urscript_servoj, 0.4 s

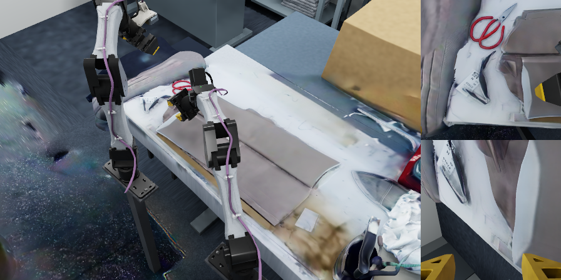R joints 55 151 139 -41 -31 60, 286 320 79, -14 71 -69, 4 -69 -72, 40. L joints 44 94 114 -88 21 40, 279 441 313, 50 -1 -87, 1 -100 1, 93. Camera -370 -481 1083, 48 45 -75, 68 -73 0
servoj([0.9678, 2.6422, 2.4247, -0.7164, -0.5416, 1.0544]) # right
rq_move(145) # right
servoj([0.7704, 1.6402, 1.9951, -1.5366, 0.3597, 0.6921]) # left
rq_move(0) # left

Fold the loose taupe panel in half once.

servoj([0.8996, 2.4341, 2.3252, -0.8647, -0.5881, 0.9841]) # right
